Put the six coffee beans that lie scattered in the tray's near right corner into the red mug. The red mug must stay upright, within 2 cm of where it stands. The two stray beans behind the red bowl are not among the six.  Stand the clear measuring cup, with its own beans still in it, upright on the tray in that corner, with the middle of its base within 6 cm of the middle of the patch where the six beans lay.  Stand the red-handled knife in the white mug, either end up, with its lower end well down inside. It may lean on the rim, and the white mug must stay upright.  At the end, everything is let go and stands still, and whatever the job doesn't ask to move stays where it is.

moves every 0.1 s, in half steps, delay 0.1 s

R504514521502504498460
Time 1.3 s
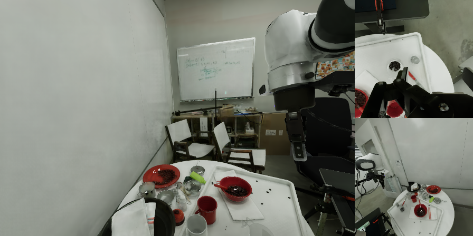C514 R569555319499595470434477428084e673448299

R507526542504508499460
R512540568509512498460
R517550585511514496460
R517556594511516496461
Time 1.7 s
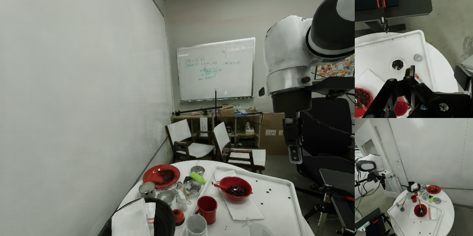C514 R570558324499596472432478430059e672447299

R513542572509512498471
R513542572509512498479
R512544576511510496489
R514550587513512497500
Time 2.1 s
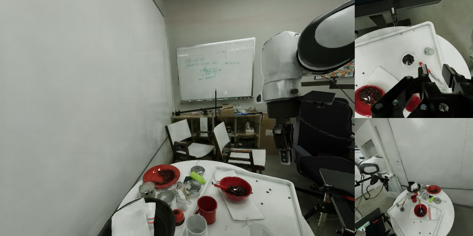C514 R572564333498597475427481434027e668447301

R514540570509510496500
R513542572509512496500
R512544576511512496500
R514550587513514497500
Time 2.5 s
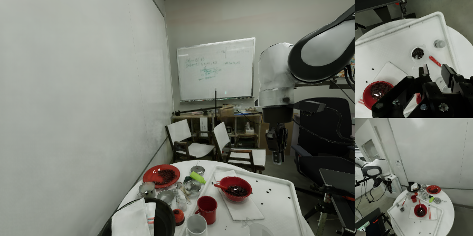C514 R574571345498598480423485438025e663446304

R514540570509512496500
R515542573509514496500
R512544576511514496500
R514548587511516496500
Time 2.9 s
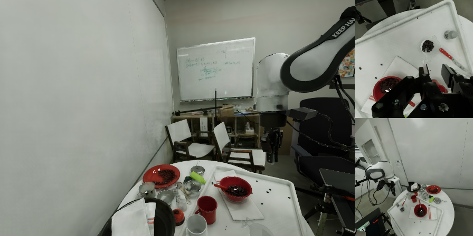C514 R576577355497599484419489442025e658446308

R511540572509512496500
R511542574509514496500
R507542581511514496500
R507546591511516496500
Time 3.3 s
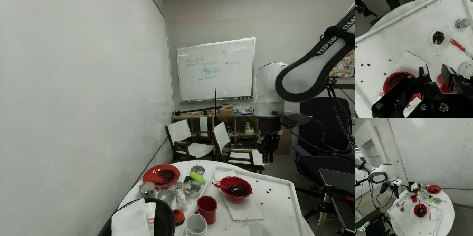C514 R579584364497599489416492447025e653447312

R507538575509512496500
R506542577509514496500
R504540577509514496500
R504538577509514496500
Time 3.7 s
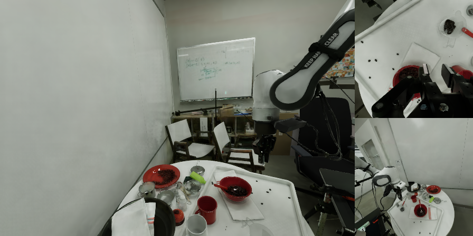C514 R581589374497600493413494452025e648448318

R505536571507512495500
R504530560507510495500
R501524553507508495500
R499520545507506497500
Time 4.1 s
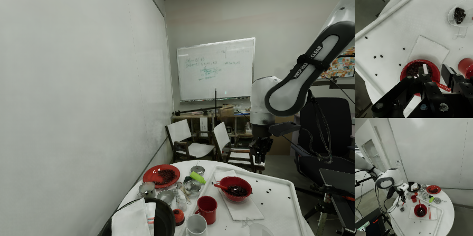C514 R582594381499600496410497456025e643450323

R500516541505506497500
R500514537505506497500
R500512537505506497500
R500512537504506499500
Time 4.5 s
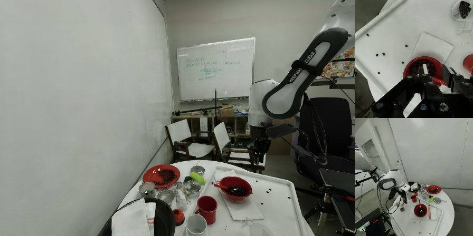C514 R582596385499600497409498458025e641451325

R501512535504504499500
R502510531504504499500
R500506527
R499502522
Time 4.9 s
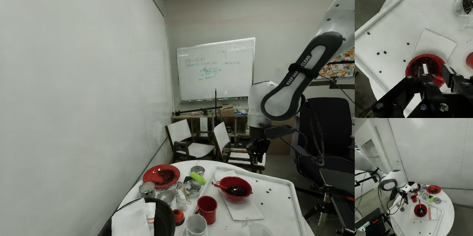C514 R583598387499600498409499460025e639452327

R498500520
R498500518
R500500518
R501502515
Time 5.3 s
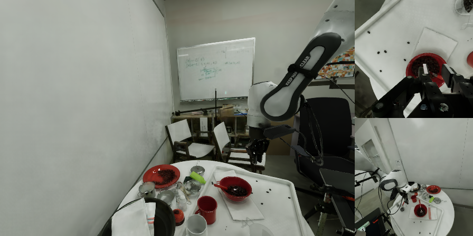C514 R583598388499600499408499460025e639452328

R500502510
R499502504
hold
hold
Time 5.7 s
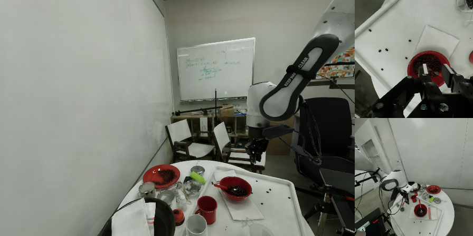C514 R583598390500600500408500460025e638453329

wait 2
R510518500500488500500
R520540504500478500500
R533566507500464500500
R545584508498456500500
R542574505498462500500
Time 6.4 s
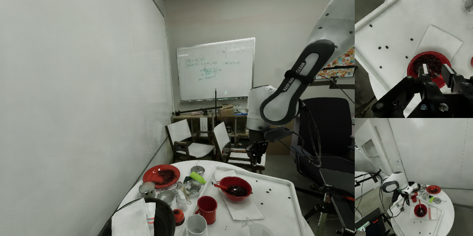C514 R585603391500600501412500452025e636454331

R540576502498460500500
R536576502498456502500
R531564500500462502500
R531572500500466502500
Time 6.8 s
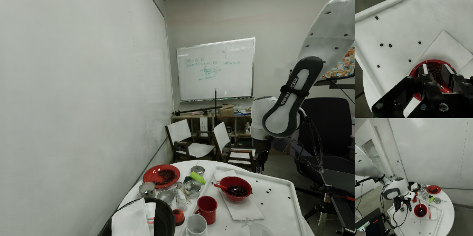C514 R591615393501600500423501436025e632459339

R527580500500466502500
R523574499498470502500
R515582499498478502500
R508588502500486502500
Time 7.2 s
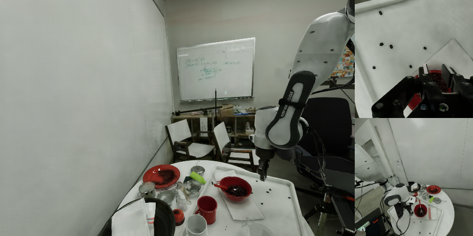C514 R595626393501600500433501426025e628465346

R499596504500492502500
R497580503500494502500
R495584503
R495586505
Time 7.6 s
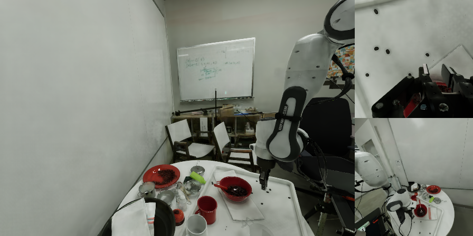C514 R596638393501600500435500424025e623474354

R496592507
R496578507
R496574507
R496564507
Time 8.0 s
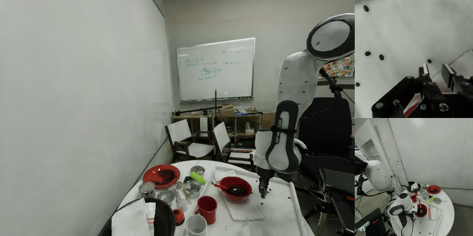C514 R596650392501600500435500424025e619483360

R494554507
R496540507
R496528507
R497520505
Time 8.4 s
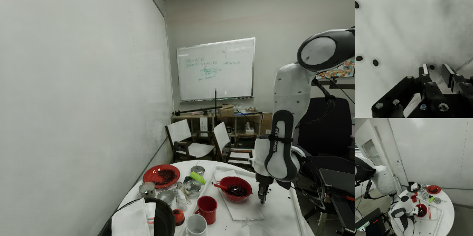C514 R596658393501600500435500424025e616490363

R497514505
R497510503
R497510503
R499510504
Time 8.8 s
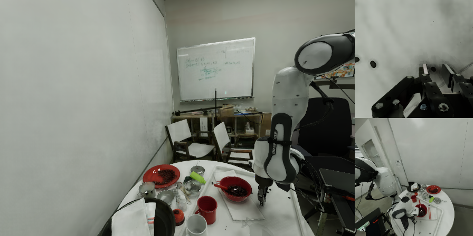C514 R596660393501600500435500424025e616493364

R499510504
R499512504
R499512504
R499512504
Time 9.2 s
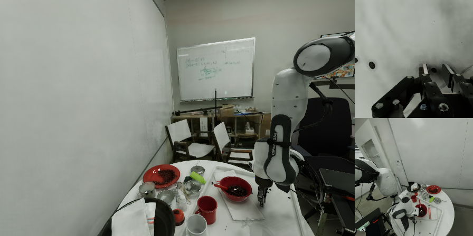C514 R596661393501600500435500424025e615494365

R499516504
R499518504
R499522504
R499526504
R499526504
R499526504
R499526504
R499526504
R499526504
R499526504
R499526504
R499526504
R499512504
R499498504
R499498504500496502476
R500498502500496502476
R500498502500496502478
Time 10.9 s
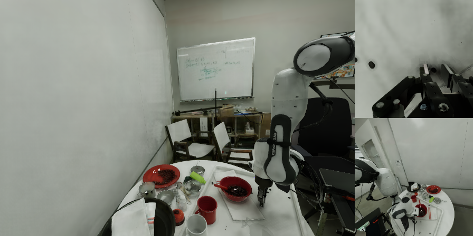C514 R595661393501600500435500424018e615494365

R503500503500496500487
R503500503500496500494
R503500503500496500494
R503500503500498500494
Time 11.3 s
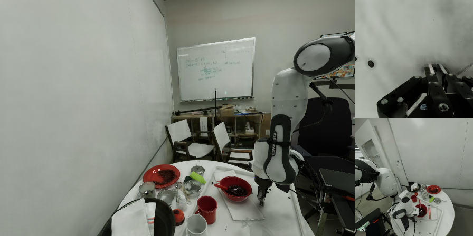C514 R595661393500600500435500424007e615494365

R503500503
hold
hold
hold
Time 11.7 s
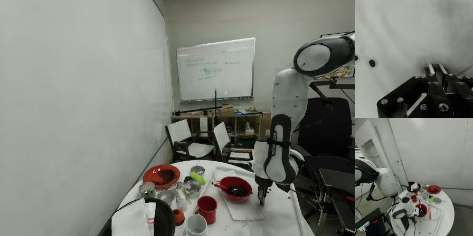C514 R595661393500600500436500423007e616494365

hold
R498498500
hold
hold
R498490498
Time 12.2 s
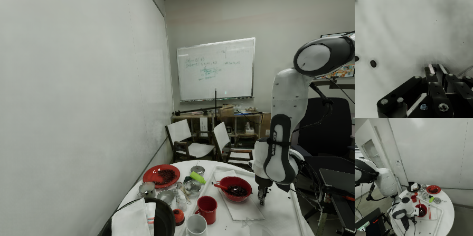C514 R596661394500600500436500423007e616494365

R497484497
R497458497
R495432497
R462408476
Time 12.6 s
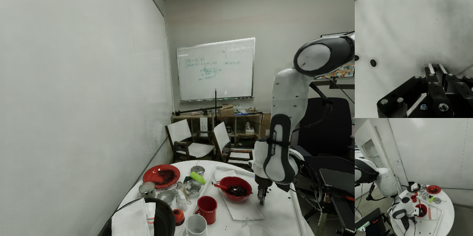C514 R595660394500600500436500423007e616493364

R436392447498502500494
R419400430
R417416421497506497494
R426432423497508495494
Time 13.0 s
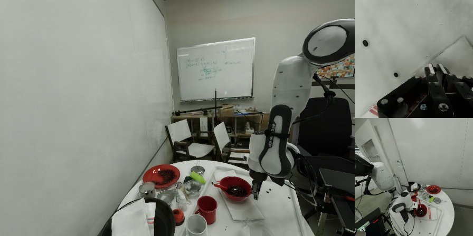C514 R585650391498600501437500423007e614485358

R453452441497508495494
R457458452497510493494
R455460460497510493494
R443458461497510493494
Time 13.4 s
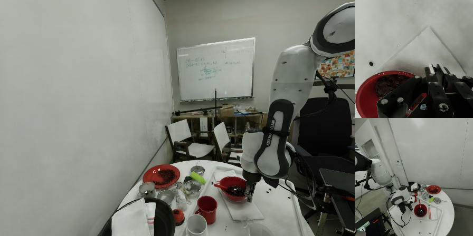C514 R573644382498600501435499424007e610481349

R449462471497508495494
R440464475499508496494
R434466482499510496494
R424468484499510494494
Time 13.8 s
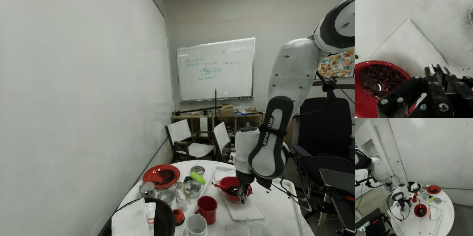C514 R563641378498600500434499425007e607479344

R439472489499508494494
R434476494499508494494
R430480502499510494494
R421484508499510494494
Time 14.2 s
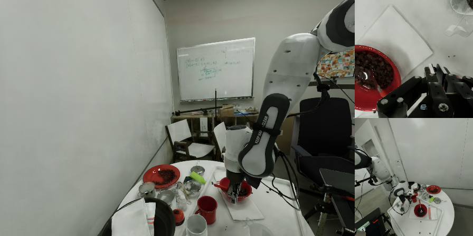C514 R552637376498600500433499426007e604479339

R435492509499510494494
R430498510499508494494
R426502513499510494494
R415502517499510494494
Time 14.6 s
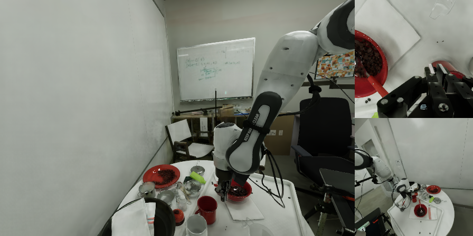C514 R540635377497600500431498427007e602481337

R429502516499508494494
R442528514501508494494
R457548511501508494494
R465562511501506494494
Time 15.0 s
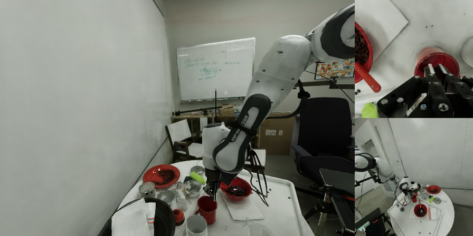C514 R529635378497600499430498429007e598486337

R471562510502506492494
R478546510501506494494
R484536509501506494494
R492528507501506494494
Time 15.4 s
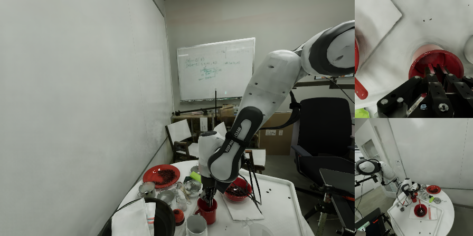C514 R526644378498600499430498429007e594494338

R497524505501506494494
R499522504501506494494
R499520504501506494494
R499520504501504496494
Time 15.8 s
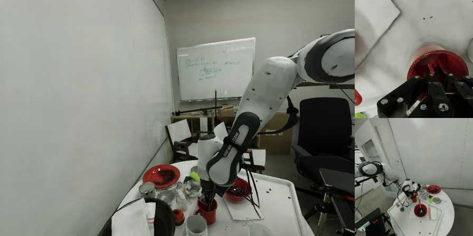C514 R525648379498600499429498429007e592498339

R499520504501504496494
R499516504501504496494
R499510504501504496494
R497506505501504496494
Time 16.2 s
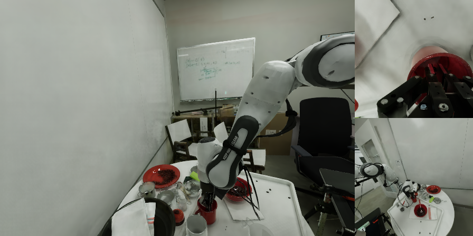C514 R525650379499600499429498429007e592500339

R497502505
R499500504
R502500502501504496494
R502500502501504496494
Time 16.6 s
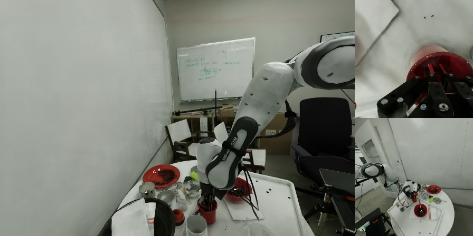C514 R525651379499600499429498429007e591501339

R502500502501504496494
hold
hold
hold
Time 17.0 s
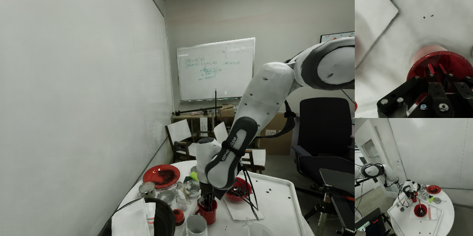C514 R525651379500600499428499430007e591501339

hold
hold
hold
hold
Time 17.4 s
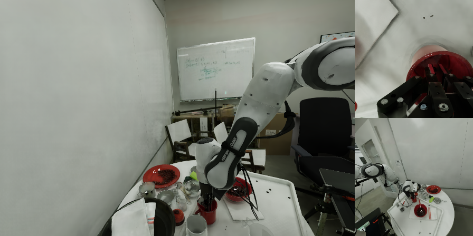C514 R525651379500600499428500431007e591501339

R502496500500500500518
R502494500500500500518
R502466500500500500517
R502438500500500500508
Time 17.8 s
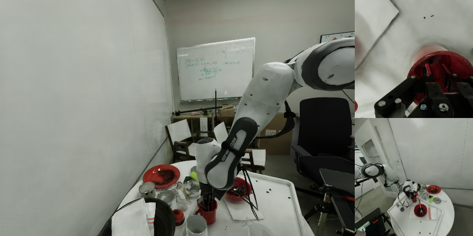C514 R525651379500600499428500431020e591500339

R524404513
R548376523500504500500
R579394533
R601422536498506500500
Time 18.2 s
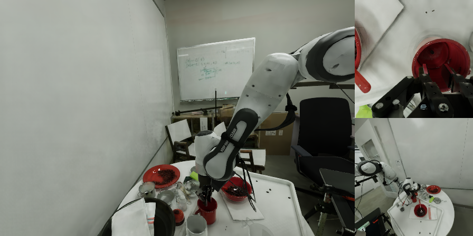C514 R524644382500600500427500431025e593496338

R611454534496506499500
R597474525
R591480525498502502500
R586480528499502504500
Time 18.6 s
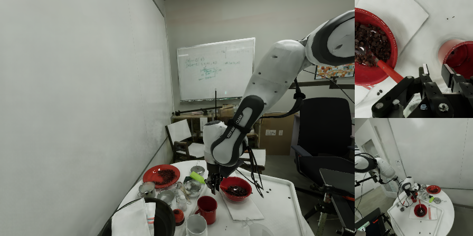C514 R538636391502600500423502436025e599487341

R587476533501504506500
R574476526501502506500
R576478528501502506500
R577480531501502506500
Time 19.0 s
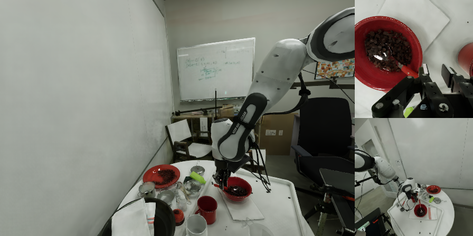C514 R549635397503600500421502439025e603485344

R585482534501504506500
R572484528500504508500
R573488530500504508500
R575490530500504508500
